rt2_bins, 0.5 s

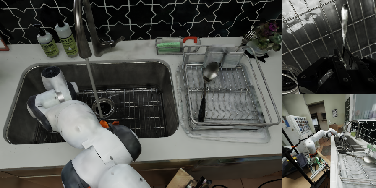R 784 -123 55, 10 11 -99, 92 36 14, 23. Camera 164 -28 1009, 34 -40 -85, -76 -66 0

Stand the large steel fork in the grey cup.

0 128 128 128 127 127 128 254
